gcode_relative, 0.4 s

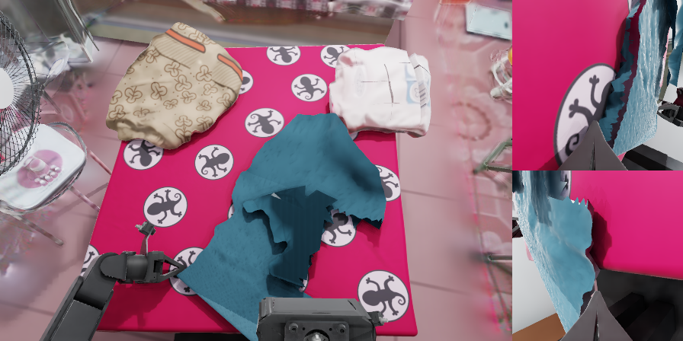R 80 -107 12, 33 71 -63, -13 -63 -77, 0. L 240 244 16, 12 -79 -60, -8 -61 79, 0. Camera 85 44 849, 46 2 -89, 3 -100 -1

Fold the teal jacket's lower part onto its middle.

T1 G91 G1 X3.3 Y6.0 Z6.5 A-0.2 B0.0 C0.0 S0.0
T2 G91 G1 X-4.0 Y-7.8 Z0.9 A0.0 B0.1 C0.1 S0.0
